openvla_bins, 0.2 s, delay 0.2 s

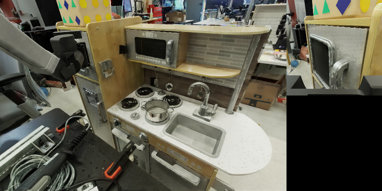R -287 -163 657, -24 -52 82, 97 -16 18, 35. Camera 580, -4 -84 -54

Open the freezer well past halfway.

128 127 129 128 128 128 125
